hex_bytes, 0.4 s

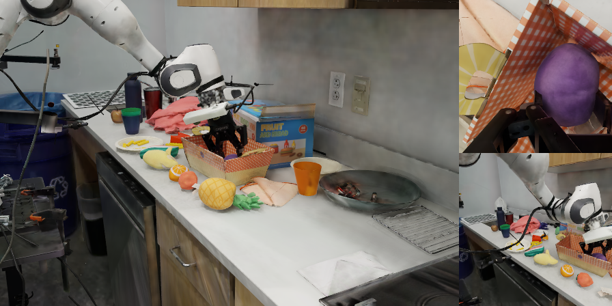R 9 439 1319, 28 95 -11, -87 30 39, 54. Camera 508, 0 30 95, 100 0 0

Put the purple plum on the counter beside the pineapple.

86773542A7B072E842D95
